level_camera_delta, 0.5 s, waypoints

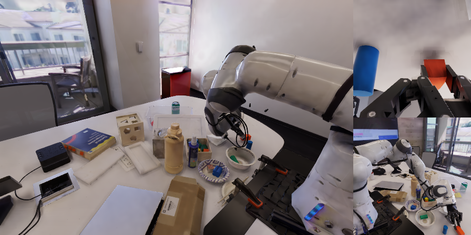R 437 622 914, 63 77 13, -20 0 98, 29. Camera 655, 1 47 88, 100 -2 0

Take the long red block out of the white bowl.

R501502502500500500471
